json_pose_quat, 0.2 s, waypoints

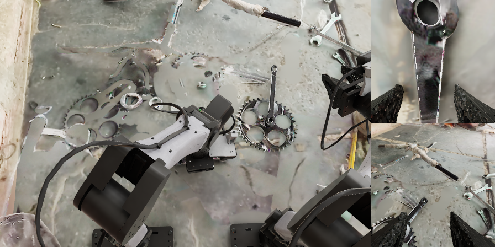R 340 -313 211, 85 37 -38, 39 -92 -1, 50. L 210 4 13, 0 1 -100, -99 -11 0, 59. Camera -12 27 865, 35 0 -94, -3 -100 -2
{"right": {"position": [0.340, -0.313, 0.211], "rotation": [0.116, -0.813, -0.163, -0.547], "gripper": 0.050}, "left": {"position": [0.210, 0.004, 0.013], "rotation": [0.002, -0.745, 0.667, 0.005], "gripper": 0.059}}

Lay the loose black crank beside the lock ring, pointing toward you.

{"right": {"position": [0.340, -0.314, 0.211], "rotation": [0.117, -0.811, -0.164, -0.549]}, "left": {"rotation": [0.003, -0.747, 0.665, 0.003], "gripper": 0.019}}
